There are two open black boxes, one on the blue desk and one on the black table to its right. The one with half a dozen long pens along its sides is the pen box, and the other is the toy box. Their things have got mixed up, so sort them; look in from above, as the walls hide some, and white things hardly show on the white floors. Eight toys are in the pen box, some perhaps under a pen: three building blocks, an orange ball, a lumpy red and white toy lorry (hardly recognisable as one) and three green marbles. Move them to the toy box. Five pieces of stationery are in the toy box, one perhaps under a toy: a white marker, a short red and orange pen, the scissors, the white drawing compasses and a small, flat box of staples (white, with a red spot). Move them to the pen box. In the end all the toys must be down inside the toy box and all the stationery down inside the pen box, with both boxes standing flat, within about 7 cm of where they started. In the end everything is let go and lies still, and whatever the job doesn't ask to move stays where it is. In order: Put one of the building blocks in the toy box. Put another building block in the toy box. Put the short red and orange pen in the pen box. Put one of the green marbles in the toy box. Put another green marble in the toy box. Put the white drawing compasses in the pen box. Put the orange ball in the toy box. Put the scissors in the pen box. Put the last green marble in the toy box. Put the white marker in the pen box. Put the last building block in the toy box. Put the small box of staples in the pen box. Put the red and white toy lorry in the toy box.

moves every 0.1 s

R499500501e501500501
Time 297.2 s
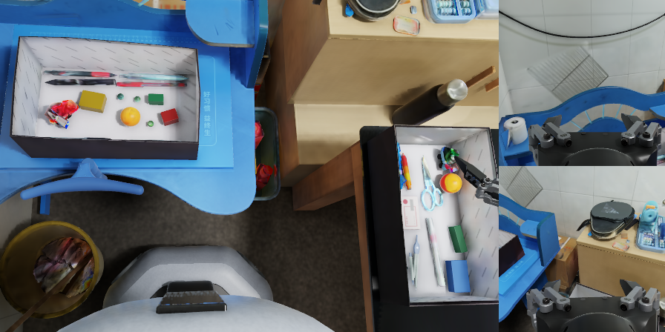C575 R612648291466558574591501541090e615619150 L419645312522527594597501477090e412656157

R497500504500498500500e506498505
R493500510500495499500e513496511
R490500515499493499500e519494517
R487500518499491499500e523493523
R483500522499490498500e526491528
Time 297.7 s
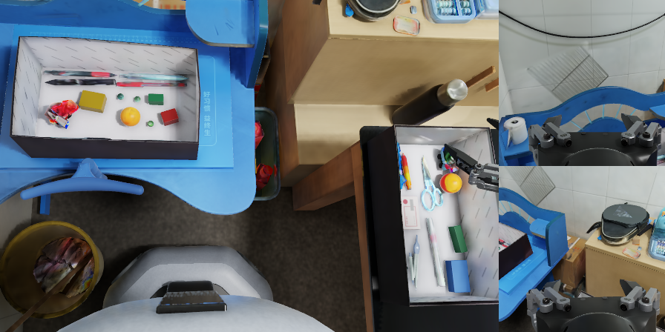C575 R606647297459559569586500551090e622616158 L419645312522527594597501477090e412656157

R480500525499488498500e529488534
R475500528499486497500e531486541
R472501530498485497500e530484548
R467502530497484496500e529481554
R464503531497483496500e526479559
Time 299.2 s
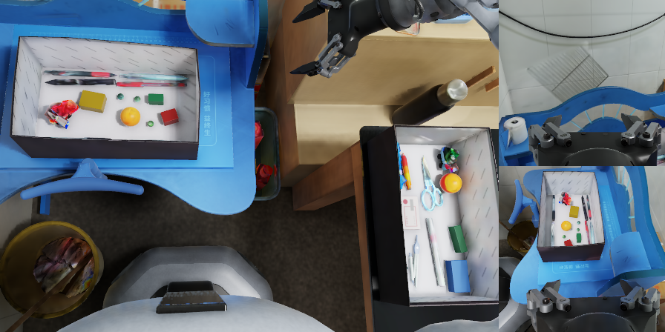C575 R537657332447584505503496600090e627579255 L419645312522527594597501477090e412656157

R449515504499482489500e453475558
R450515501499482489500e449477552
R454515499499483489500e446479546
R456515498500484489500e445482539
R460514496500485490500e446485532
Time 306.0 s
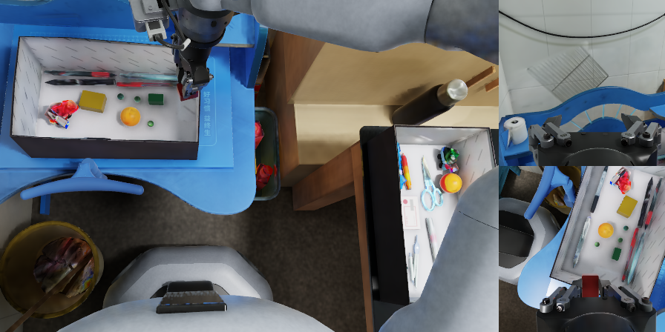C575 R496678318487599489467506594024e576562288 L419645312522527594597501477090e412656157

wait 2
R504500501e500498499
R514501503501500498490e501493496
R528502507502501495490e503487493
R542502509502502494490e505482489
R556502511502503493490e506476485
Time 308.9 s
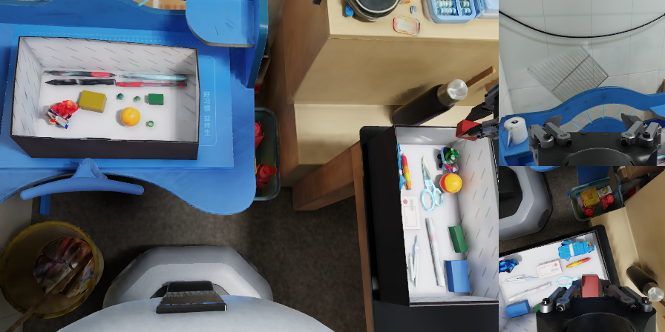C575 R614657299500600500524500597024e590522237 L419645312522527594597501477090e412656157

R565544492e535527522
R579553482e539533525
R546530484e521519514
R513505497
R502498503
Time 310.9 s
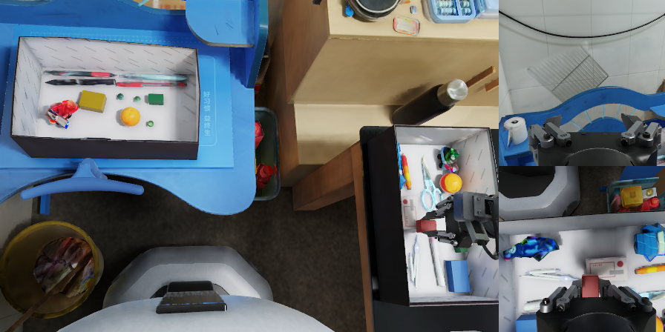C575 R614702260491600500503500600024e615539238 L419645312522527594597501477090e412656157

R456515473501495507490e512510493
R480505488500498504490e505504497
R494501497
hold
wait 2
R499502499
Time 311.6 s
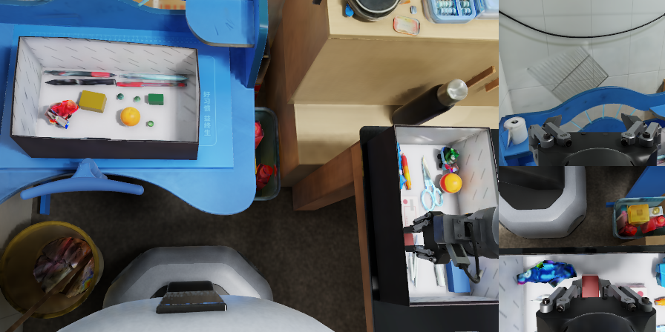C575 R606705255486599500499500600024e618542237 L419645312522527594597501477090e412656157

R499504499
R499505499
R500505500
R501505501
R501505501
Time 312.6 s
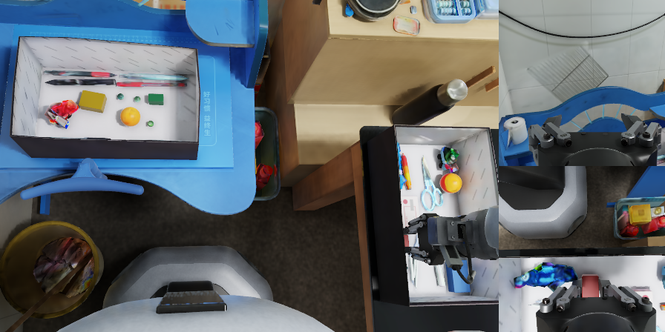C575 R605708255486599500499500600024e620545238 L419645312522527594597501477090e412656157

hold
R500499500
R500498500
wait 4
R500500500500500500516
R500500500500500500516
R500500500500500500514
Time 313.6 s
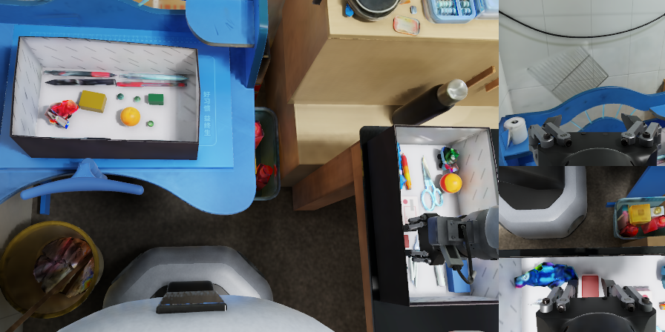C575 R605708255486599500499500600037e620544238 L419645312522527594597501477090e412656157

hold
hold
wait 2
R500493500
R500486500
R499472501
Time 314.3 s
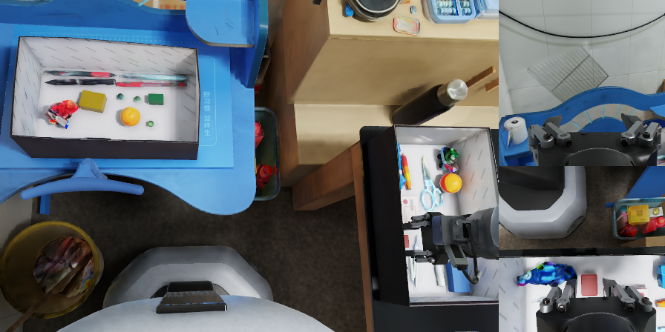C575 R605703255486599500500500600039e616540236 L419645312522527594597501477090e412656157

R497461501
R494452504
R491449505
R487449509
R484450511
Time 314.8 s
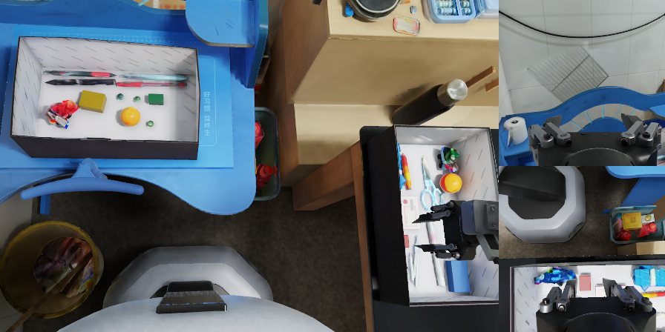C575 R600679258486599499500501600039e597522226 L419645312522527594597501477090e412656157

R477453515
R474457518
R475467517
R478475516
R487488508
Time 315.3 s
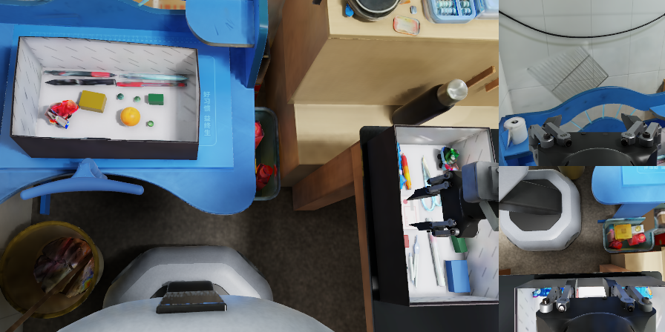C575 R589661265486599500500500600039e580513217 L419645312522527594597501477090e412656157

R497497503e503501493
R500500499e507502495
hold
hold
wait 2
R500500504e501500503
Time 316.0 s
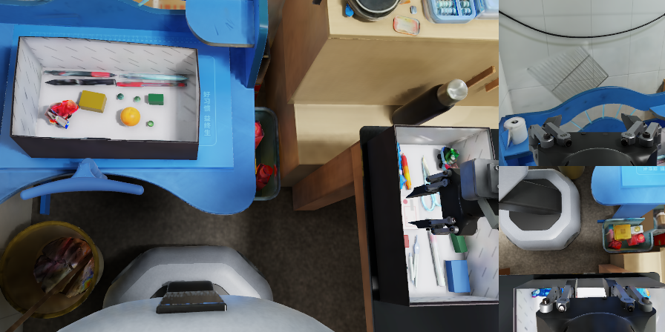C575 R588661266486599500500500600039e580514217 L419645312522527594597501477090e412656157

R501500515500499498500e499501513
R502501532501498495500e496502526
R498502548501497494500e494503538
R488505562501497495500e493507549
R473510570502496496500e491512556
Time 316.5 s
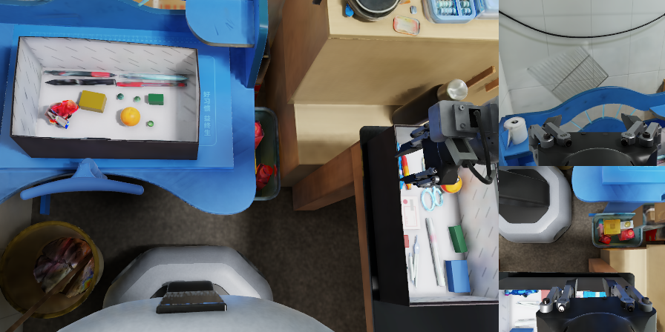C575 R584663287493600501496499600039e578516233 L419645312522527594597501477090e412656157

R453516573502495499500e489517561
R432522571501495503500e489524563
R414527564500496506500e489530563
R400528552499497509500e489535559
R393526539498498512500e490538554
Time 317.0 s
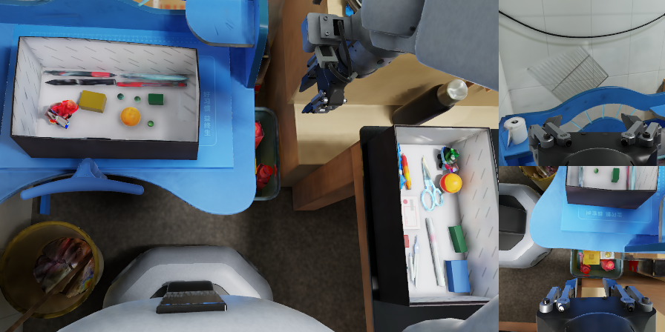C575 R543675316484599500491499600039e572529263 L419645312522527594597501477090e412656157

R393522526496500514500e491539547
R400516515495501514500e492537540
R415510507495502512500e493533531
R436505503496502509500e495526522
R462503502497501506500e496516513
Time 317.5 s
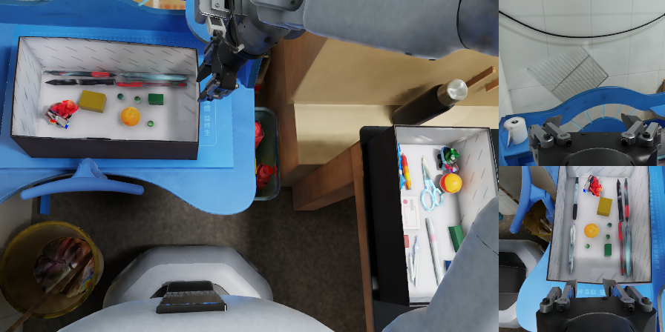C575 R501681320465593492493506600039e569545279 L419645312522527594597501477090e412656157

R484501503499501503500e498507506
R497500502
hold
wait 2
R497504503e499505504
R489516508500499499500e497518513
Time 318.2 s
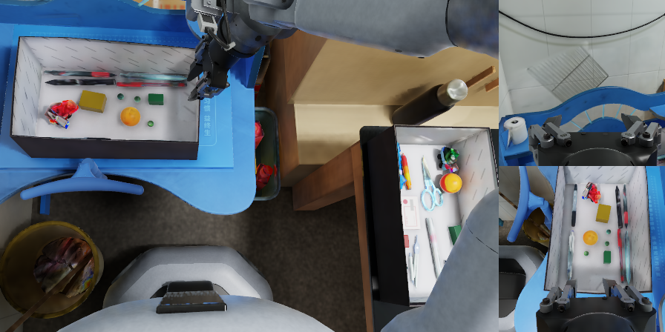C575 R498682321464593492494506600039e568549282 L419645312522527594597501477090e412656157

R479531513500497499500e495537524
R470542517e494552529
R467549519e493561529
R467551518e493565525
R470548514500502502500e494562519
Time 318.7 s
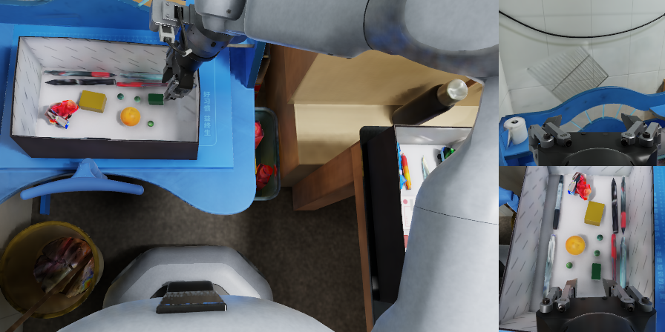C575 R485705329464593491491506599039e565574294 L419645312522527594597501477090e412656157

R477539511500503502500e495551512
R487525507e497533506
R494510504e498514502
R498502503
R499500502
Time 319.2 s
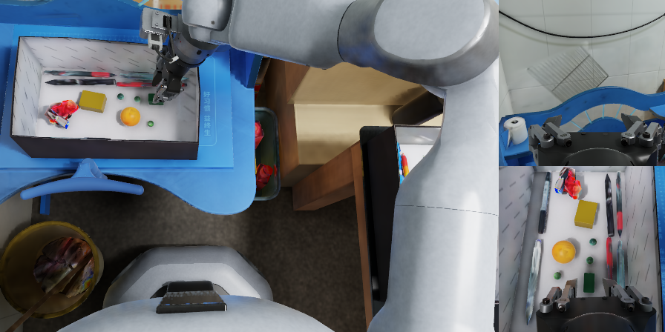C575 R480713331463593492494506600039e564587297 L419645312522527594597501477090e412656157

hold
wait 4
R501503499500503500500
R502505497500506499500
R502510495499504499500
R500513496e507517501
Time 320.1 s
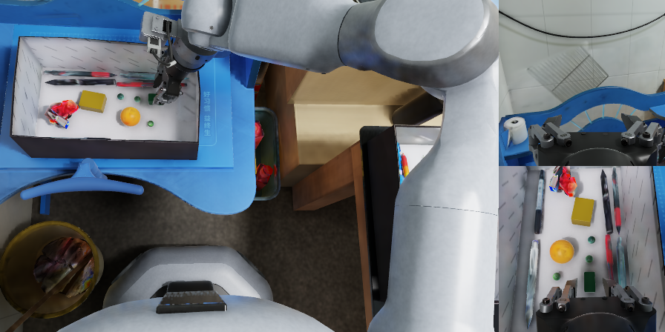C575 R480716331464593494498506600039e565588297 L419645312522527594597501477090e412656157

R500514499e507519501
R500508499
R500504500
R501502502501500500461
R502501502500500500461
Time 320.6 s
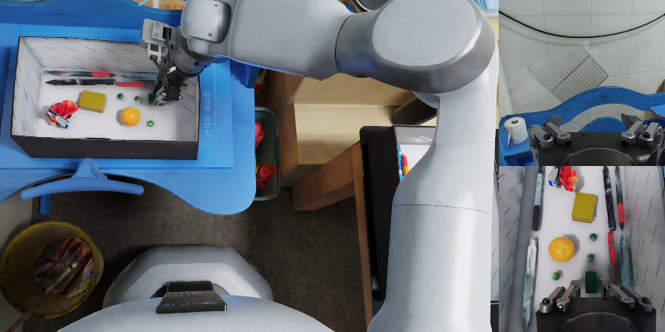C575 R480719330464593494498506600022e566593297 L419645312522527594597501477090e412656157

R501500501500500500473
R501500501500501500484
R501501500500500500484
R501501500500500500484
R501493499
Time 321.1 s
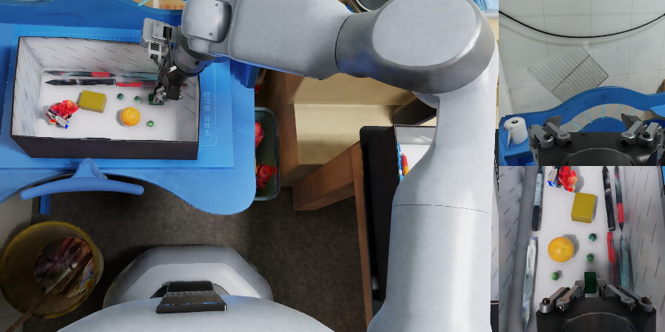C575 R480719330464593493498506600017e567592297 L419645312522527594597501477090e412656157

R501485500
R503467500e515482496
R505455498e519473494
R510446495
R515444490
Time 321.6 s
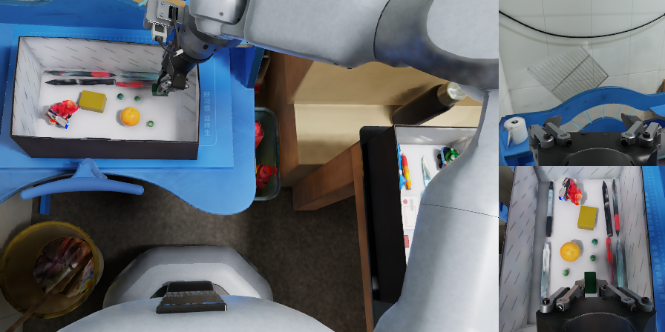C575 R484701329464593494499506600017e575580293 L419645312522527594597501477090e412656157

R522445487
R526448484
R531452481e526452473
R534455479e524451468
R534466482
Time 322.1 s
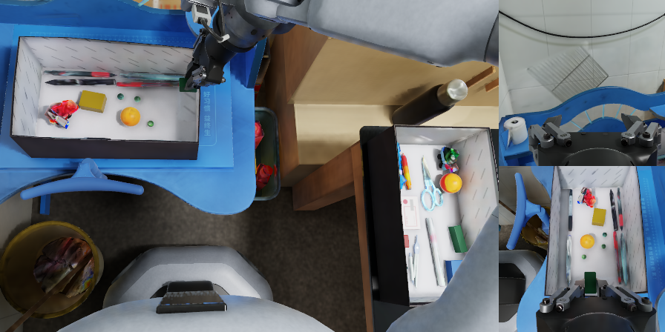C575 R499676321463593494499506600017e589560282 L419645312522527594597501477090e412656157

R529474485
R515487490
R504496497e498489494
Re494492499
hold
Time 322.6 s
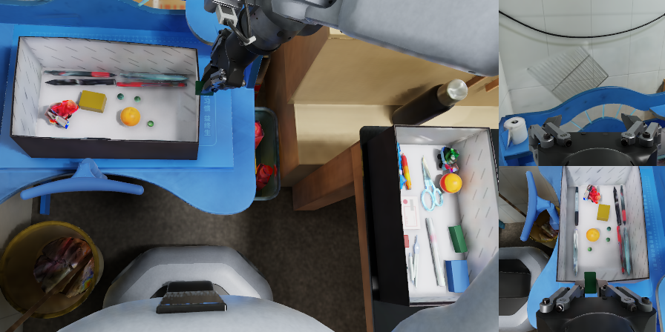C575 R505671318463593494498506600017e593554276 L419645312522527594597501477090e412656157

hold
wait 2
R503500501e501498498
R510502502501500499490e501495496
R521504504502499498490e502491493
R533506506503499497490e504487489
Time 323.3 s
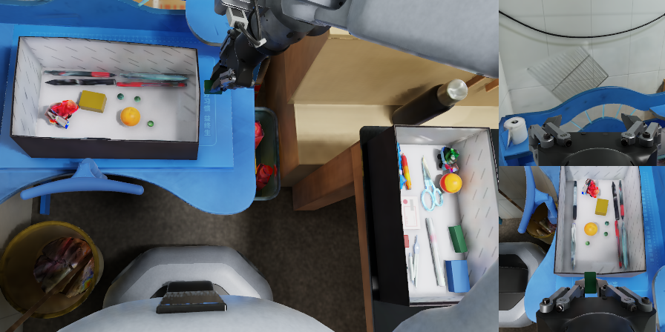C575 R510672320465594496497504600017e594551274 L419645312522527594597501477090e412656157

R544506506504499496490e505484485
R553506504504499495490e505481482
R560505502504499494490e505479479
R567503499503499494490e506479476
R572500494503500495490e507478473
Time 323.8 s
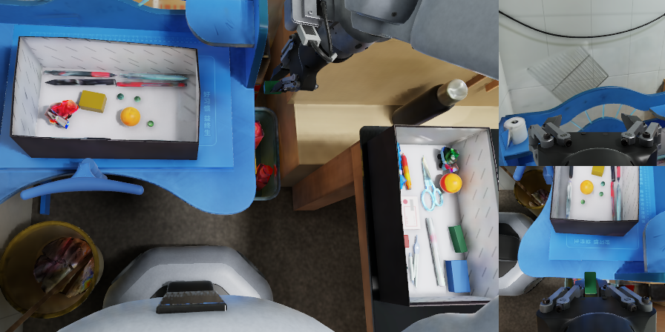C575 R539675321473596502494497600017e596542264 L419645312522527594597501477090e412656157

R576498488502500495490e507478469
R576497480501500496490e506479468
R573495473500501497490e506480466
R570493467e507482465
R564492461499502500490e507484464
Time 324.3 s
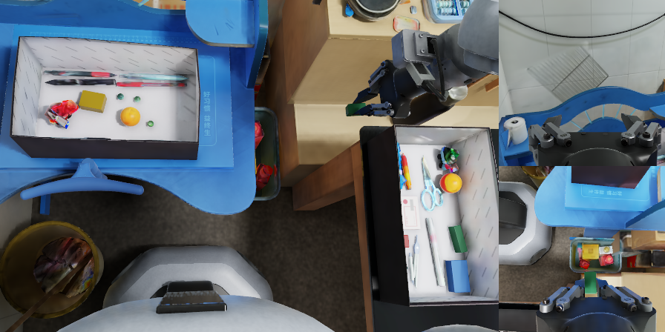C575 R575672310477597503494495600017e600532248 L419645312522527594597501477090e412656157

R557493455498503501490e507486464
R548493452498503503490e506489465
R539494451498502504490e506491466
R531495451498502505490e506493468
R522495453498503506490e505495471
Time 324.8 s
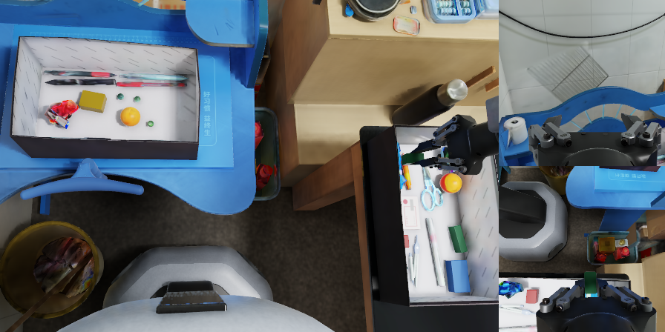C575 R596668286471596501497498600017e603527231 L419645312522527594597501477090e412656157

R516496457498503506490e504496474
R511497463498502505490e504498478
R506498470499502504490e503499482
R503499478500501504490e502499486
R501500486e502500492
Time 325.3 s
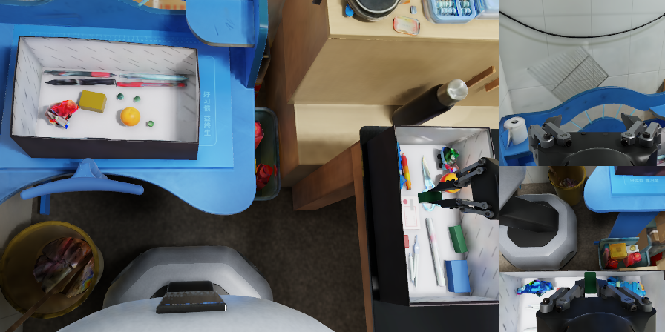C575 R601667271464593500500499600017e605526222 L419645312522527594597501477090e412656157

R501500495e501500497
hold
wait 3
R500508501e504504507
R501528504499500500490e513514523
R501553505e524528540
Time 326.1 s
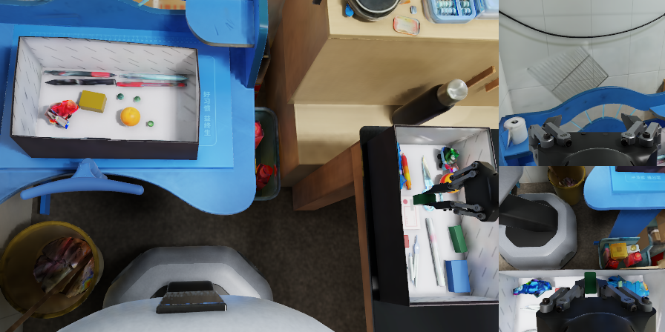C575 R601675272463593501500499600017e608530227 L419645312522527594597501477090e412656157

R501569502e529540547
R500573495e529546544
R499563491e525543533
R499541492e516529519
R501517497e506512508
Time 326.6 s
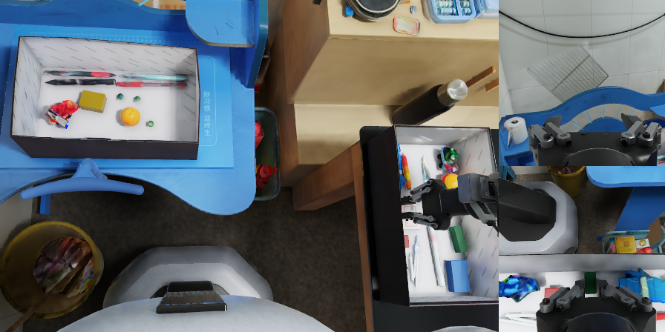C575 R600703270463593500500500600017e619547243 L419645312522527594597501477090e412656157

R502504500
hold
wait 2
R501502500
R501504501
R501505501
